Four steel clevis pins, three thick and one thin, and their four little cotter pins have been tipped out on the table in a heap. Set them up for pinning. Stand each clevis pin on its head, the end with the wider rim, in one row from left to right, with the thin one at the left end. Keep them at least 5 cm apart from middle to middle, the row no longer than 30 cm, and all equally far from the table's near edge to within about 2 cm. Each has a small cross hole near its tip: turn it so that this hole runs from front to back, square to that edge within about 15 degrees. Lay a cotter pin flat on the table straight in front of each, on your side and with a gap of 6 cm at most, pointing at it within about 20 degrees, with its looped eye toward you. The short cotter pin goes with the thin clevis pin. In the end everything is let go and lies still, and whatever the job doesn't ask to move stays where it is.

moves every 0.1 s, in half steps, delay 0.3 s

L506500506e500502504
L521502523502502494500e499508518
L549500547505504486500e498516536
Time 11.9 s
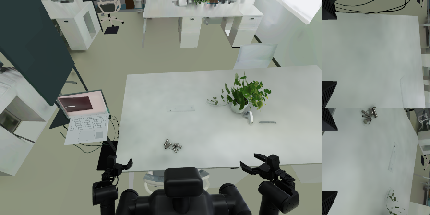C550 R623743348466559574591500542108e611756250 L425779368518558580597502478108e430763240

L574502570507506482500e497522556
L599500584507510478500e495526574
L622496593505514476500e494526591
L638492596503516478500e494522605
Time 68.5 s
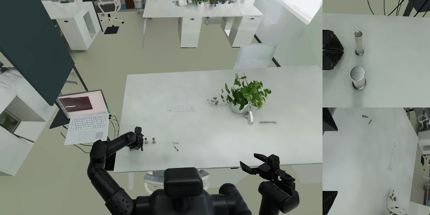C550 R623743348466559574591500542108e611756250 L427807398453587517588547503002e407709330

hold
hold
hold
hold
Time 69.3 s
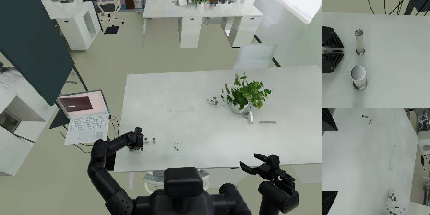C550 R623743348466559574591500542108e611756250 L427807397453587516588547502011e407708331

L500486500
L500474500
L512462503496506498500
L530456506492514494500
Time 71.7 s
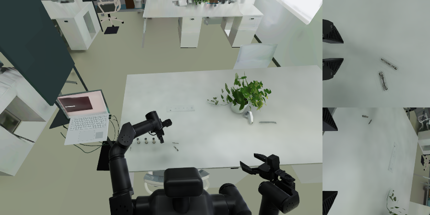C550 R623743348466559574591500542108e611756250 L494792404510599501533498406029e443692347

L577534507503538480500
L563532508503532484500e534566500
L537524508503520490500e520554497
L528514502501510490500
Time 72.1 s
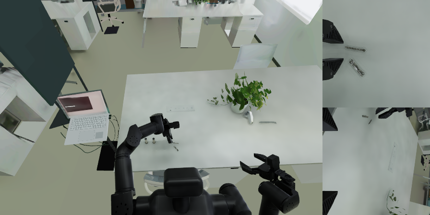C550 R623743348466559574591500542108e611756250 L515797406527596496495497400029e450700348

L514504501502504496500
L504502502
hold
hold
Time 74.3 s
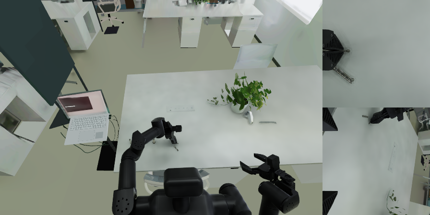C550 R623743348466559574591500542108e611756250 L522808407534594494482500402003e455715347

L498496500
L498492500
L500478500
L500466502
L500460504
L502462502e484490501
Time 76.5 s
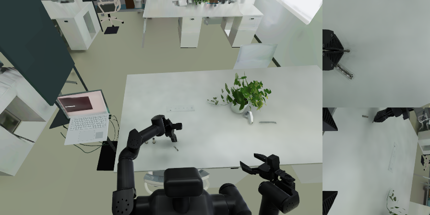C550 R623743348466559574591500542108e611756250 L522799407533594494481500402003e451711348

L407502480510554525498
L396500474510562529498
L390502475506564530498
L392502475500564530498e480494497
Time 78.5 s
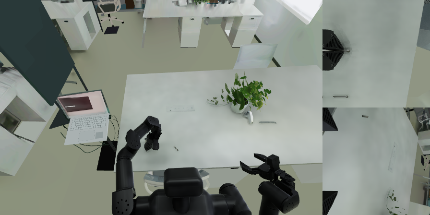C550 R623743348466559574591500542108e611756250 L460806392464593490407464497003e448712347

L500504500500500500507
Le492510496
Le490510497
L502502496
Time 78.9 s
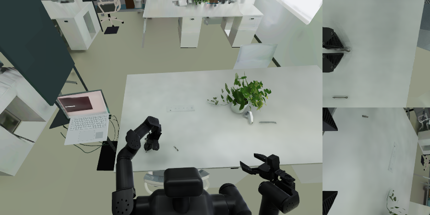C550 R623743348466559574591500542108e611756250 L460806392464593490407464497009e448713347

hold
hold
hold
hold
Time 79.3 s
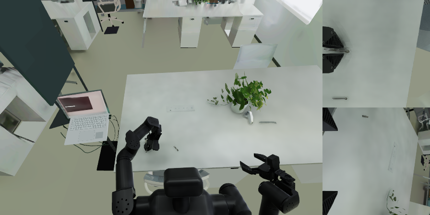C550 R623743348466559574591500542108e611756250 L461806392465593490407464498011e448714347

hold
hold
hold
hold
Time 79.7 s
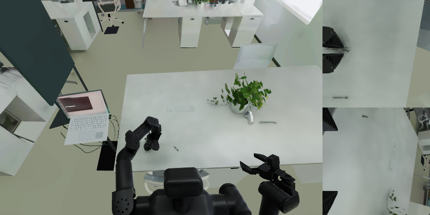C550 R623743348466559574591500542108e611756250 L460806392465593490407464497011e448714347

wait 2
L500488500
L500478500
L514468503502496498500
L526466504504494496500
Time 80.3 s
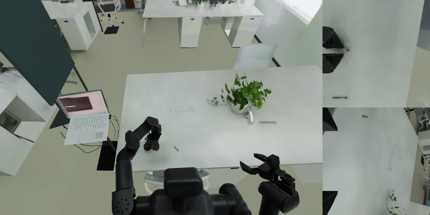C550 R623743348466559574591500542108e611756250 L460806392464593490407464498011e447714347

L552480505507488492507
L572492506511482489507
L602500502511476485508
L618500503513472481505
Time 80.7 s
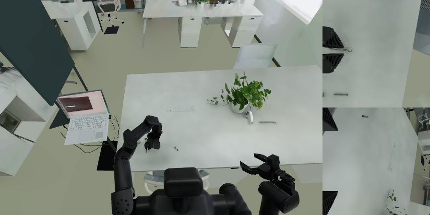C550 R623743348466559574591500542108e611756250 L462801392465593490407465495011e445711347

L630502502513470479506
L634504500513468479505
L636504500511468479506
L636504500509468479500
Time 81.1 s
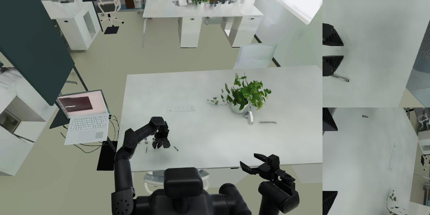C550 R623743348466559574591500542108e611756250 L484801394478597494407477471020e447710348

L616504501507472482506
L598504500505476484505
L566502500501484490500e528524496
L544500497502490494500e518522495
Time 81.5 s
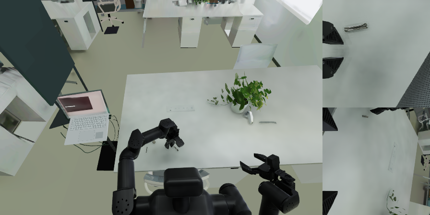C550 R623743348466559574591500542108e611756250 L511802395493600498415493448026e454712348

L520502499500494496500
L510500497
hold
hold
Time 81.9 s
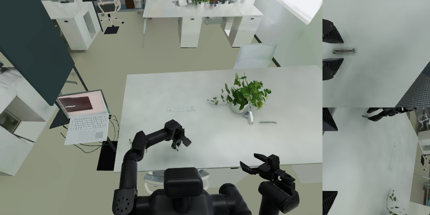C550 R623743348466559574591500542108e611756250 L523802395499600500420499439030e459715347

hold
L500508500500500498479
L498518498500500498479
L496526498500500500484
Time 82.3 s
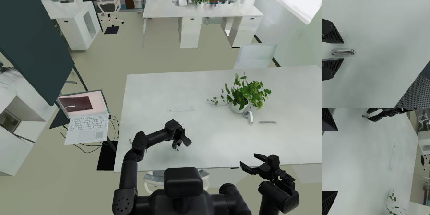C550 R623743348466559574591500542108e611756250 L523802395500600500421500439030e459716347

L496528500500500502494
L498524500
L498518500
L498512500
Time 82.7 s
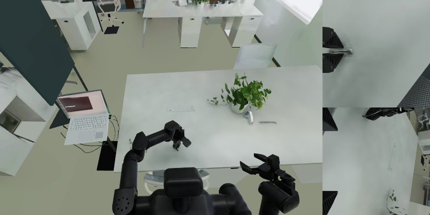C550 R623743348466559574591500542108e611756250 L523805395500600500421500439009e460717347

L498510500
L498510500e498516496
L498510498e498518496
L500508494498500500509
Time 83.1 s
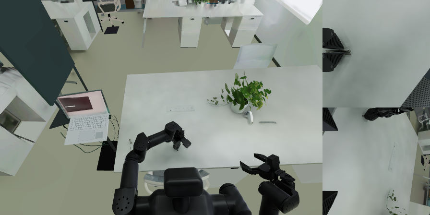C550 R623743348466559574591500542108e611756250 L523808395500600500421500439007e461718346

L498508494498500500509
L496508496500500500507
L496508496
L496508496
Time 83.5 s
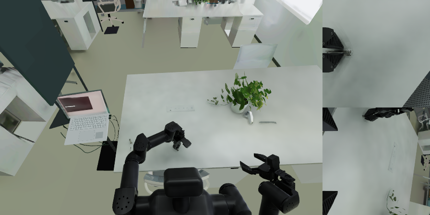C550 R623743348466559574591500542108e611756250 L523808395500600500421500439011e461720346

L496508496
L496508496
L496508496498500502511
L496508496498500502511
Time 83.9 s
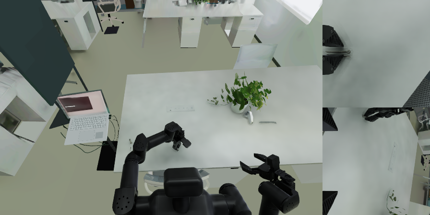C550 R623743348466559574591500542108e611756250 L524808395501600501421501439015e461720346

L494508494498500502509
L494508494
L496506496
L496506496
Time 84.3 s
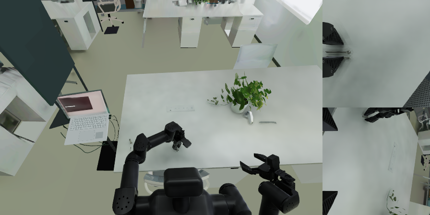C550 R623743348466559574591500542108e611756250 L524808396500600501421501439024e461720346

L496506496
L496502496
L496496496
L496486498
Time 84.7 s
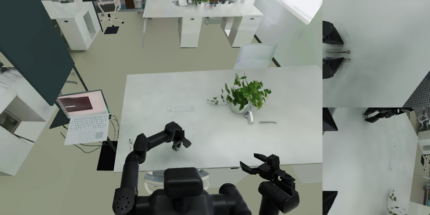C550 R623743348466559574591500542108e611756250 L524808395500600500421500439026e461720346

L498476500
L500474504
L504478506
L504484506
L504488506
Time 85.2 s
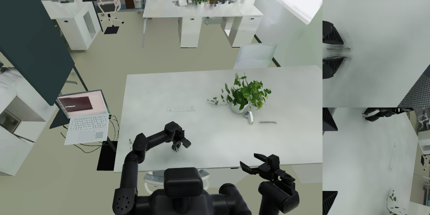C550 R623743348466559574591500542108e611756250 L522807394499600499421499439026e460720346

L504492504
L502492504
L502492504
L502492506
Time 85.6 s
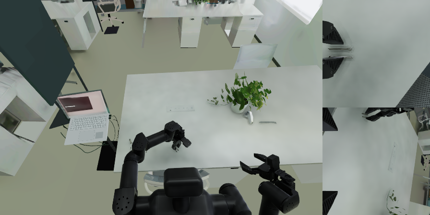C550 R623743348466559574591500542108e611756250 L523805394499600499420499439026e460719346

L502494504
L502496502
hold
hold
hold
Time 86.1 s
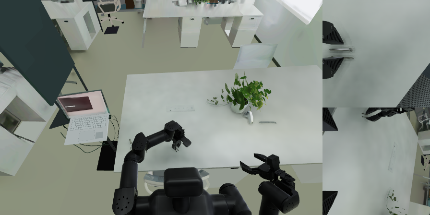C550 R623743348466559574591500542108e611756250 L523804395499600500421499439026e459719346

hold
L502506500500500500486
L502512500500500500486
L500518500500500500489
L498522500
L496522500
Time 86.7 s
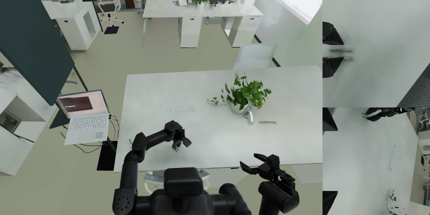C550 R623743348466559574591500542108e611756250 L523804395500600500421500439020e460719346

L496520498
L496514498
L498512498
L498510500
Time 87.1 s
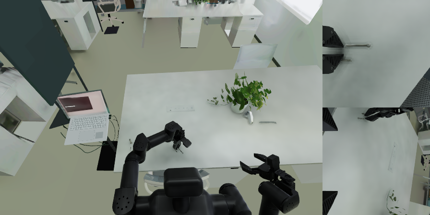C550 R623743348466559574591500542108e611756250 L524807395500600500421500439013e461720346

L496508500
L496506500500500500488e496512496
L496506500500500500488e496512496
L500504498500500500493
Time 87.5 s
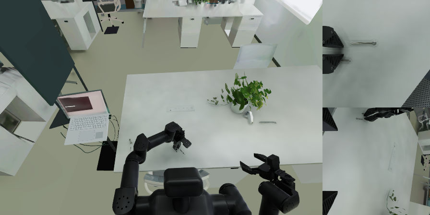C550 R623743348466559574591500542108e611756250 L524809395500600500421500439013e461721346

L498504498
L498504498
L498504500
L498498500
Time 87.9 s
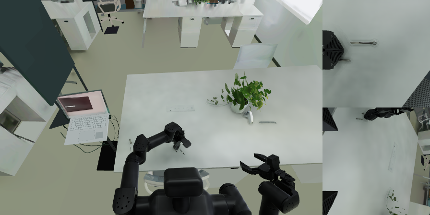C550 R623743348466559574591500542108e611756250 L523809395500600500421500439000e461722345

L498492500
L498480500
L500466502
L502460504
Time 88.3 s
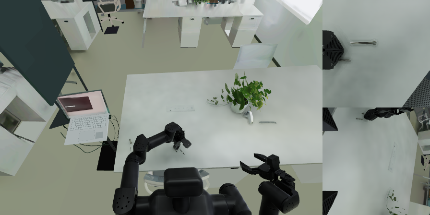C550 R623743348466559574591500542108e611756250 L524809395500600500420500439000e461722345

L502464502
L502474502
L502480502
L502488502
